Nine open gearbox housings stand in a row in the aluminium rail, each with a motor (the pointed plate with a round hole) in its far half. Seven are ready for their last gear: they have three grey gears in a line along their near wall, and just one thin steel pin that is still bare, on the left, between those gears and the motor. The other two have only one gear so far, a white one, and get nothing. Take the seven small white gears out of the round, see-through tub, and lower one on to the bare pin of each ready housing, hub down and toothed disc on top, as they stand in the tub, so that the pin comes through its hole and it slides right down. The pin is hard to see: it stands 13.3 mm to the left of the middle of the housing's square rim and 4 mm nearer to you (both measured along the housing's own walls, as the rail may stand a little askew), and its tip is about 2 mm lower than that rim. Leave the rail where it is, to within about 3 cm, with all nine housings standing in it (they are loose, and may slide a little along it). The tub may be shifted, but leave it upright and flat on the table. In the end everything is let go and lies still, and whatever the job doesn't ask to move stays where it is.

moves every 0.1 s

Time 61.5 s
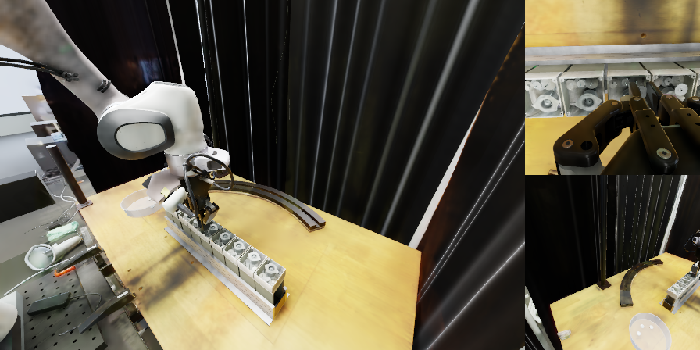C529 R456595348501600498423502563014e384448305

R502501504
R502500504
R501499504
R501499504
R501499503
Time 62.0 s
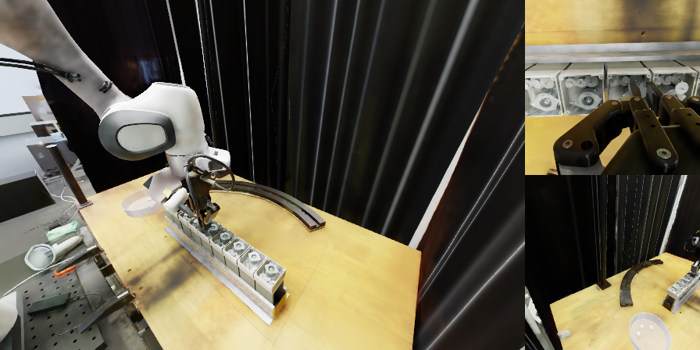C529 R456595349501600499423501563014e385448305

R500500502
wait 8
R501500500
R501501500
hold
R500503500
R500503500
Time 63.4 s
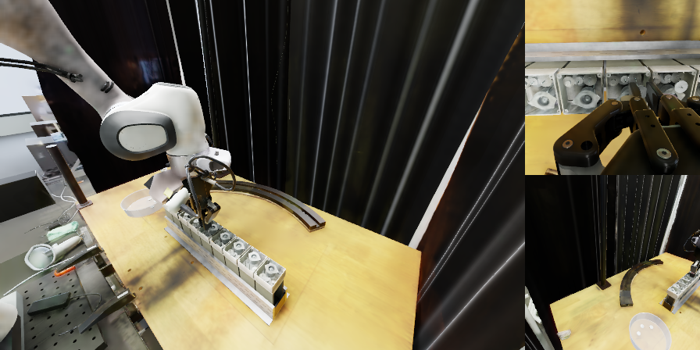C529 R456596349500600500422501563014e385449305

R501503500
R501503500
R501503500
R501502500
R501502500
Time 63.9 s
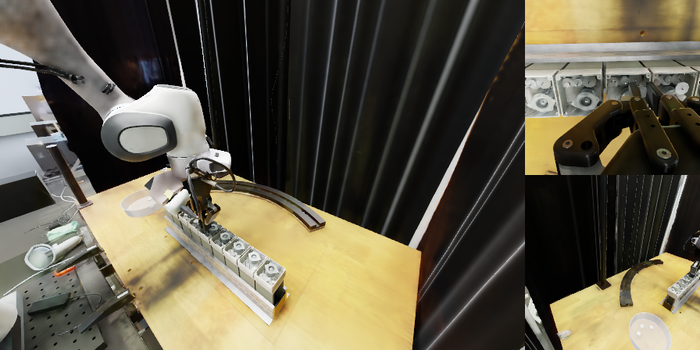C529 R456597349500600499422501563014e385449306

hold
hold
R501501500501500500514
R501500500501500500513
R500500500500500500513
R500500499500500500505
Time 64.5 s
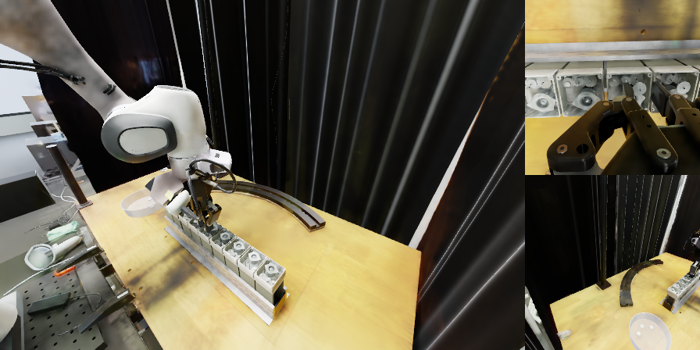C529 R456597349500600500423500563027e386449306

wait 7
R500495500
R500490500
R493479505
R486469510
R464468524
R445470535
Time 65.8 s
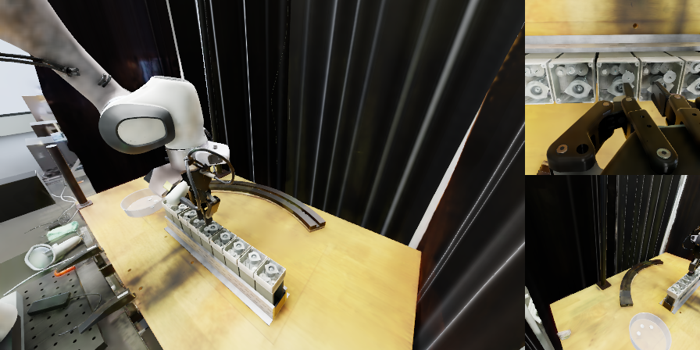C529 R454592354501600502422500562027e382448304

R429478543
R421486544
R420491541497502500500
R423493539497502500500
R427494538497502500500
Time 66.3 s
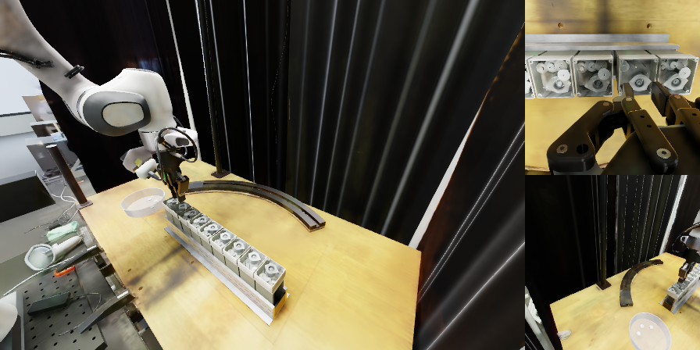C529 R427589375500600502421498562027e374446305

R429493538497502499500
R430494539497503499500
R431494539497503499500
R433497541497502499500
R435500544497502499500
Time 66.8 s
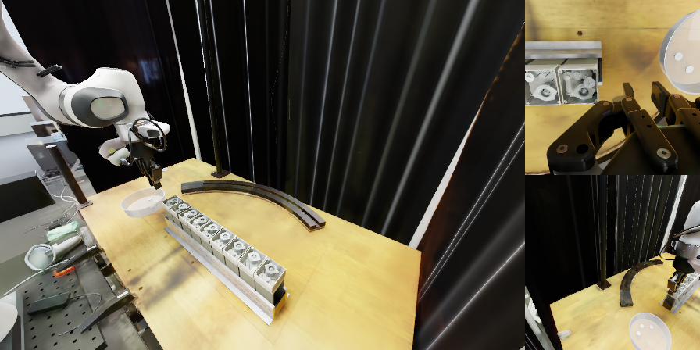C529 R400588393499600503421498562027e369446309

R439516543496502499500
R443531542496503499500
R457546533496503499500
R470557527497503499500
R485557518498502499500
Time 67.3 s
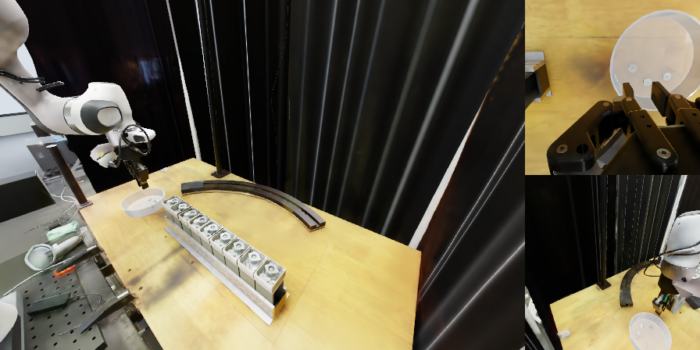C529 R381599406499600501421499562027e371451322

R495552512
R501540507
R503529505499502498500
R503518504499502498500
R502510504499502497500
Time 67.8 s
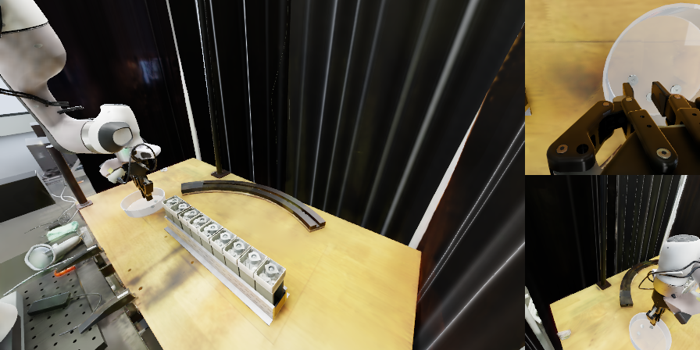C529 R380612407498600500422498562027e376458333

R502505503499502497500
R501502502499501497500
R501501501500501497500
R502501501499501497500
R502501500499501497500
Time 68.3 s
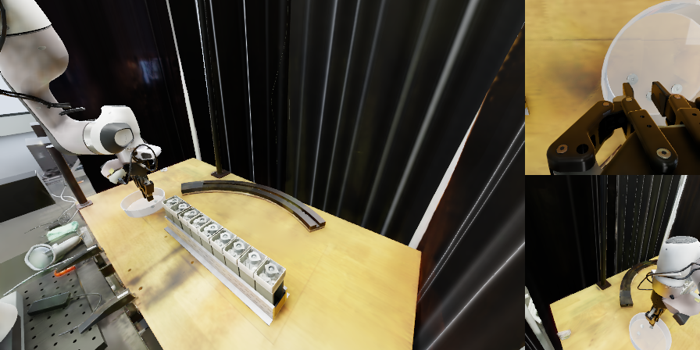C529 R380613408499600500422499562027e376459334

hold
hold
hold
hold
hold
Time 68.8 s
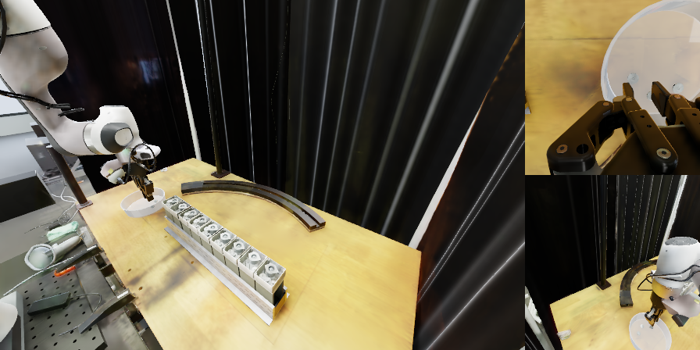C529 R380613408500600500422500563027e375459335

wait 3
R500506498
R500512498
R500520499
R500525500
R499523503
R498520504
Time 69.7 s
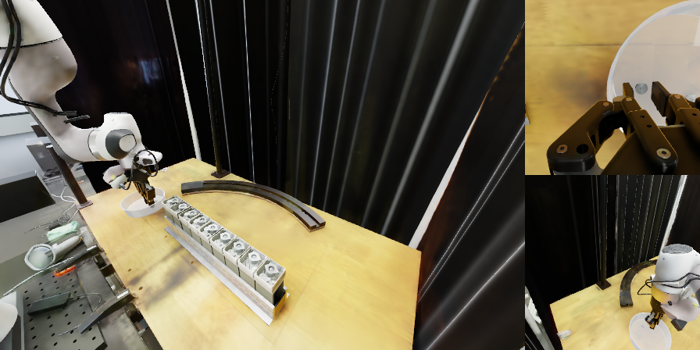C529 R381619407501600497422502563027e376462338

R498513505
R499508506503501501500
R499504506503501500500
R499502505503500500500
R499502504503500500500
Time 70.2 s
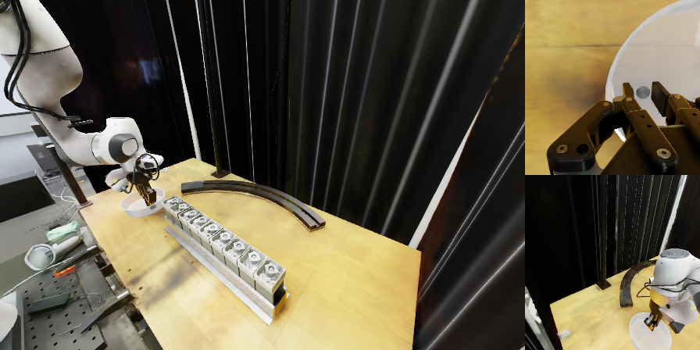C529 R381622407501600497423502563027e377464341

R499502504503500501500
R499502504503500501500
R499502504
R499502504
R499502503
R500502502
hold
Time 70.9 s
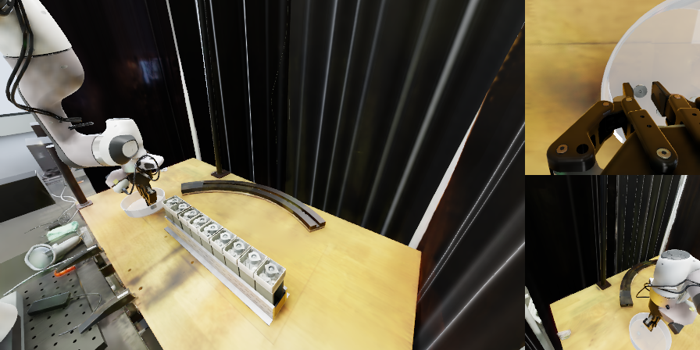C529 R380623408500600499423501563027e377465341

R500501499
hold
R500500498
R500500498
R500500498
R500500498
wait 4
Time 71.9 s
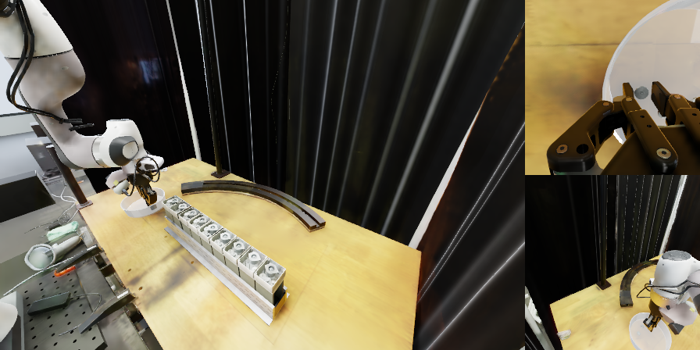C529 R380624408500600500423500564027e377465342

R500499500500500500473
R500499500500500500473
R500499500500500500477
R500499500500500500486
R500499500500500500487
R500499500500500500487
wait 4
R500494500
R500488500
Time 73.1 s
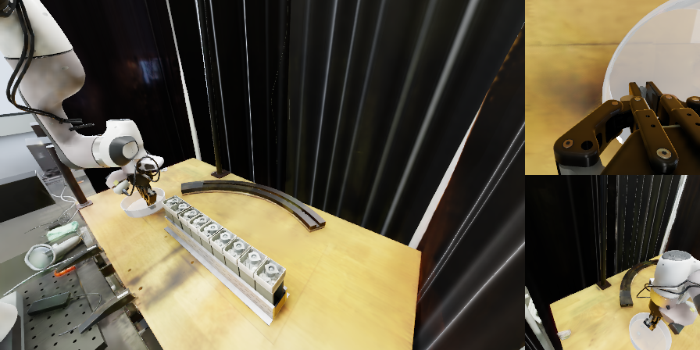C529 R381623408500600500423500563014e377464341

R500472500
R499458499
R501438494
R503423489
R515419478
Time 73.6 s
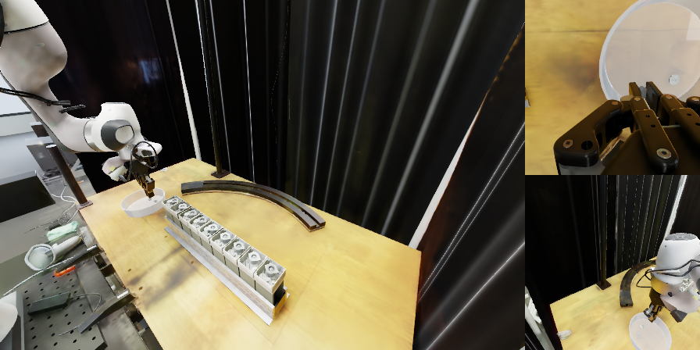C529 R381611410500600502423498563014e376458333

R526421467
R541438454
R550455446
R556474442
R558487441
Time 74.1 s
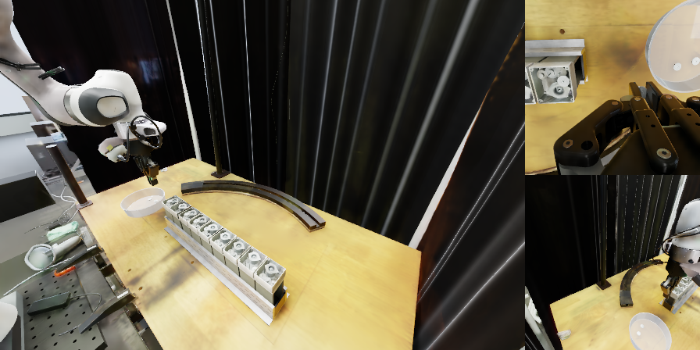C529 R400589396501600501423500563014e370447311

R558494442
R558496445
R558496448
R558495450
R558495451
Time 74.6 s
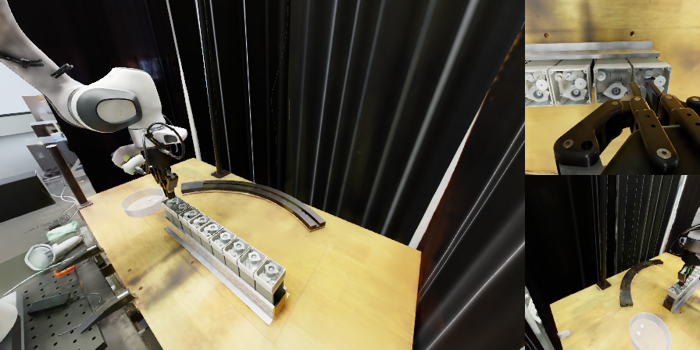C529 R424589375501600500423501563014e372445304

R558495452
R559496453
R559496454
R561496455
R564496457
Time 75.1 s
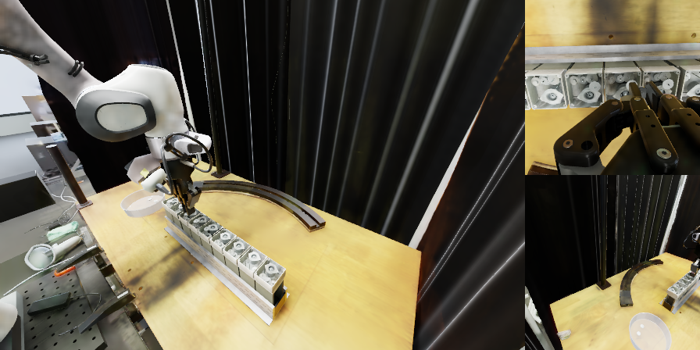C529 R446588354501600500423501563014e376445300

R560501463
R556506467
R545514476
R536520483
R525522493
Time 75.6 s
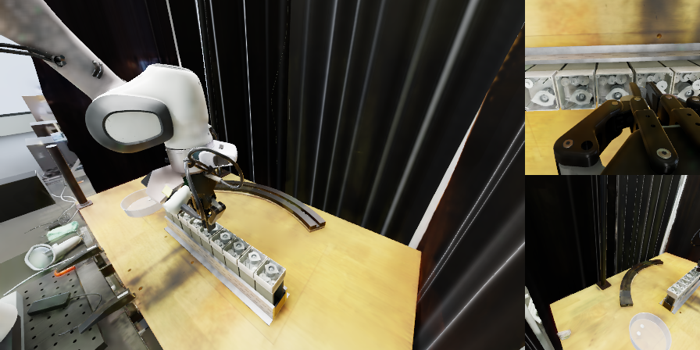C529 R463589340501600500423500563014e382447300

R518522499
R513519504
R511515505
R510511506
R509508506
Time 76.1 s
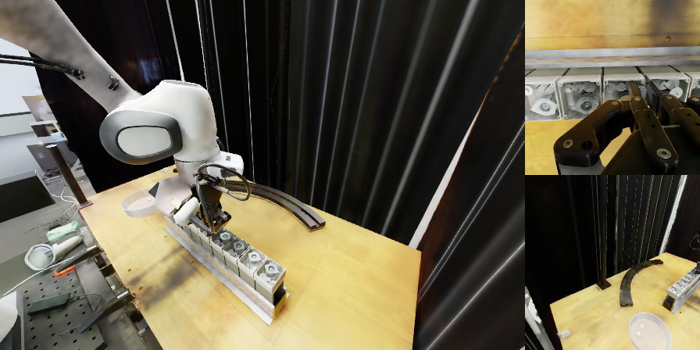C529 R464595339500600500422500563014e387449303

R509505506
R509504506
R508503506
R508503506
R508503506
R507503505
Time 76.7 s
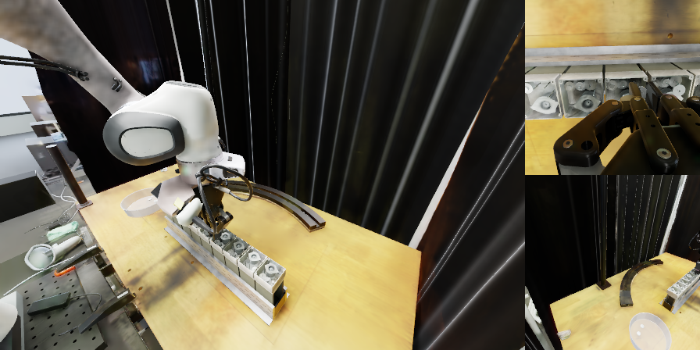C529 R465595340500600500423500563014e388449304

R505503504
R502503503
R500501502
hold
R499499501
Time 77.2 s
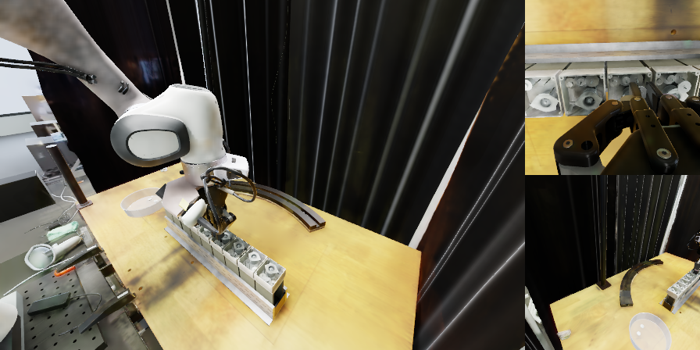C529 R467596341500600500423500564014e389450305

R499498500
R499498500
R499498500
R499498500
R499498500
R499498499
R499498499
R499499499
R500500499
R500501499
R500502499
R500502499
R499503499
R499503499
R499503499
R499503499
R499503499
R499503499
R499503499
R499503499
R500503499
R500502500
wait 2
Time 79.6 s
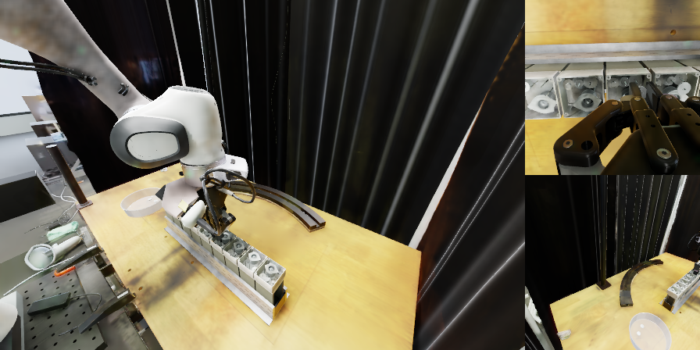C529 R466597341500600500423500563014e390450305

hold
hold
R501500500500500500514
R501500500500500500514
R501500500500500500514
R501500500500500500506
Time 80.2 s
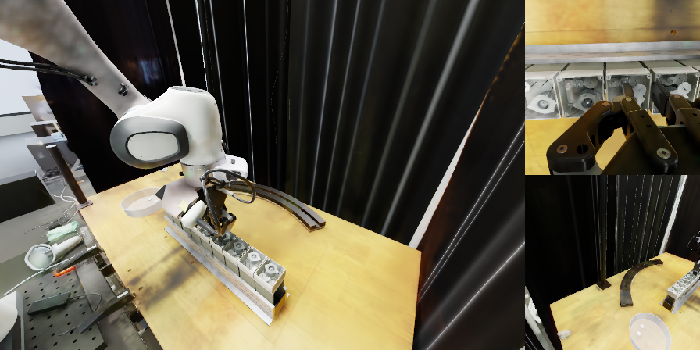C529 R466597341500600500423500563028e390450305

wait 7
R501495500
R501490500
R495480504
R487471508
R467469522
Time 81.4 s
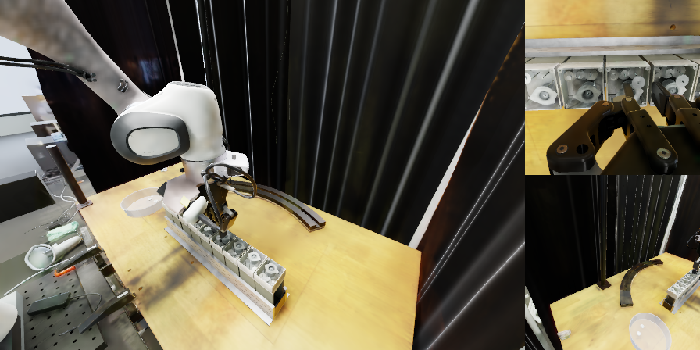C529 R467594343501600501422500563028e388450305

R448470534
R433478543
R425485543
R424490540497501500500
R427492537497502500500
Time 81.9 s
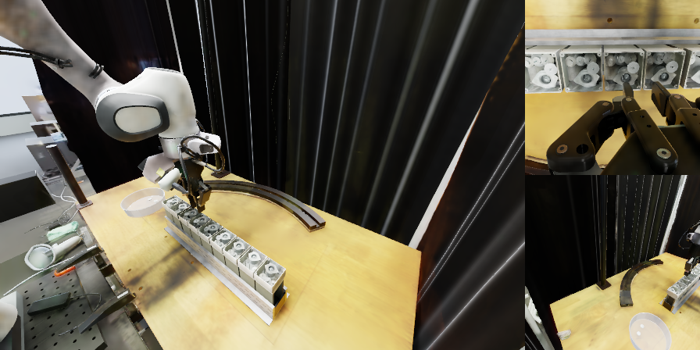C529 R449589361500600502422498562028e380447304

R430493536497502499500
R433493537497502499500
R435493537497502499500
R436494537498502498500
R437494537497502498500
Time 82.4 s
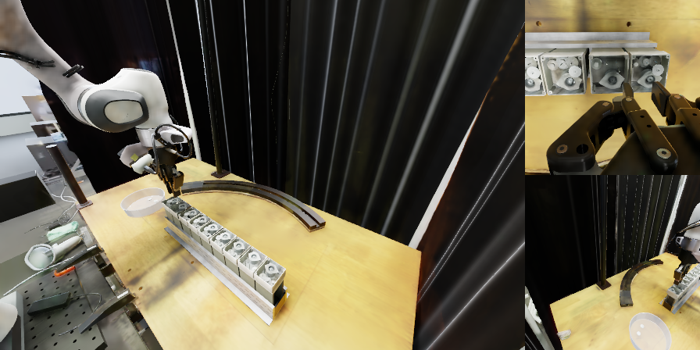C529 R421589382498600502421498562028e373446307

R438494538497502498500
R439495540497502498500
R441496542497502498500
R442498543497502499500
R443500544496502499500
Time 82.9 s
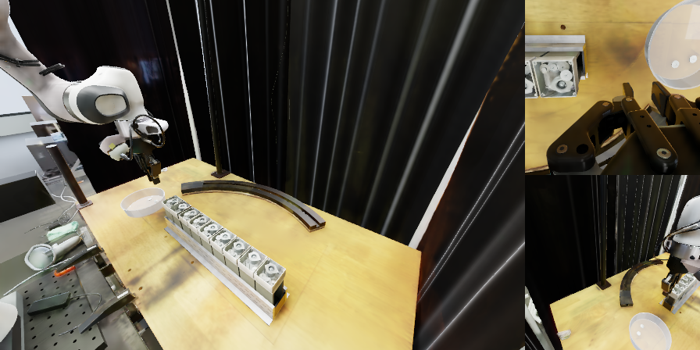C529 R396587400499600504421497562028e369447312

R444505545496503499500
R445509546496503498500
R449523543496503498500
R452536541495502498500
R466548531495502498500
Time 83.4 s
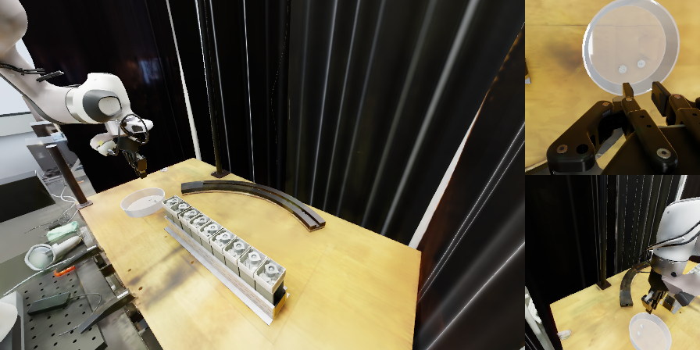C529 R376591415499600503421497562028e369451322

R477556524496502498500
R490554516498502498500
R499549511499502498500
R504536507499502497500
R505525505499502497500
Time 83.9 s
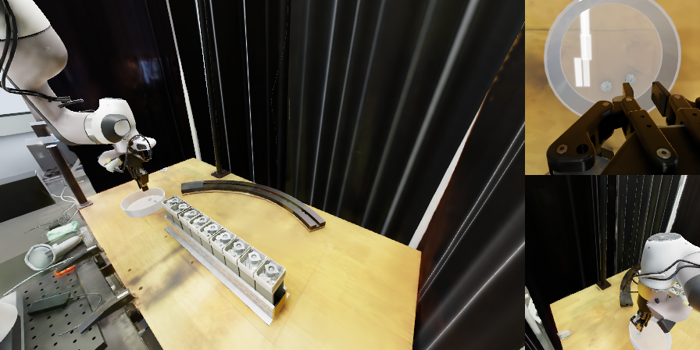C529 R370610421497600500422498562028e373461338

R504515504500502497500
R503508503500502497500
R503503501500502497500
R503501500500501496500
R504500500500501496500
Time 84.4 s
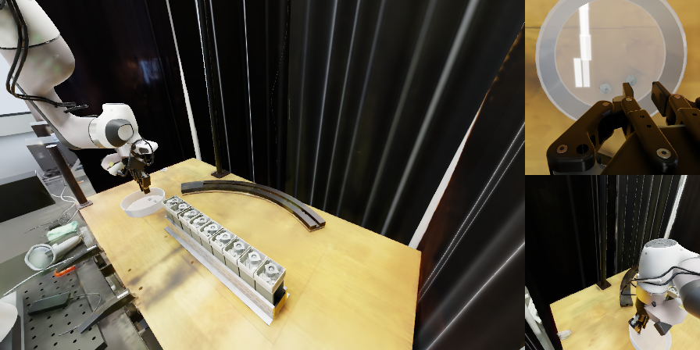C529 R370613422497600500422498562028e374463341

R503500500500501496500
R503500500500502497500
R503500499
R502500499
hold
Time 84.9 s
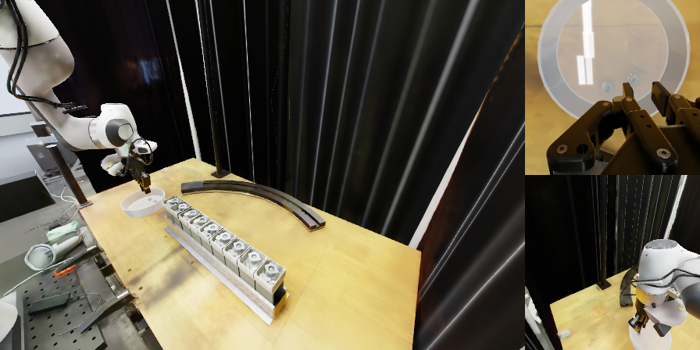C529 R370613422500600500423500563028e373464341

hold
hold
hold
R500506499
R500512499
R500520499
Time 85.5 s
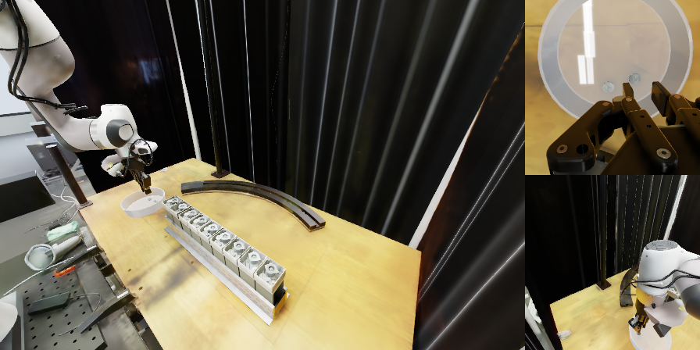C529 R371614422500600500423500564028e373464342

R499525499
R499524500
R499521501
R499514503
R500509504
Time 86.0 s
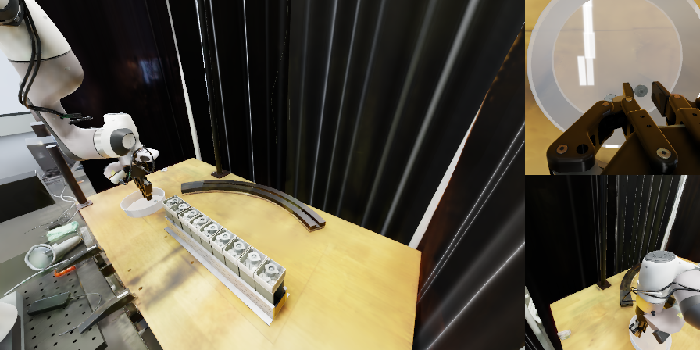C529 R370621421500600500423500564028e374468346

R500505504
R500503503
R500503502
R500503502
R500504501
R500503501
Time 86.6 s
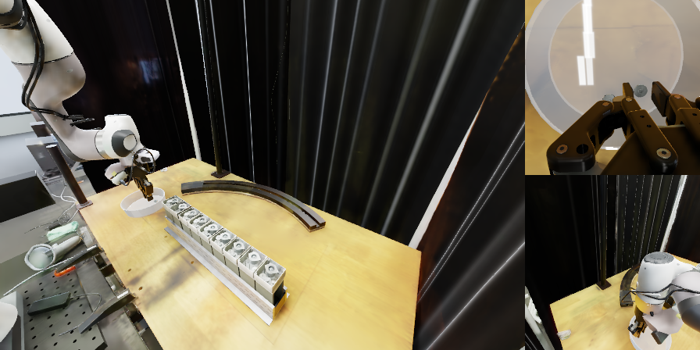C529 R371622421500600500423500564028e374469346

R500503501
R500502501
hold
R500501500
hold
R500501500
R500501500
R500501500
R500501500
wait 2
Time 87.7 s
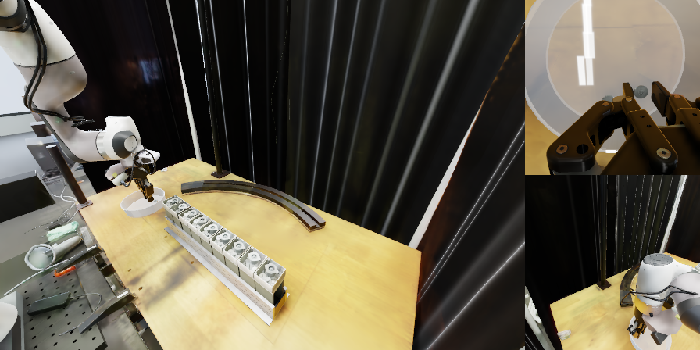C529 R371623422500600500423500564028e374469347

hold
R500500500500500500473
R500500500500500500473
R500500500500500500476
R500500500500500500486
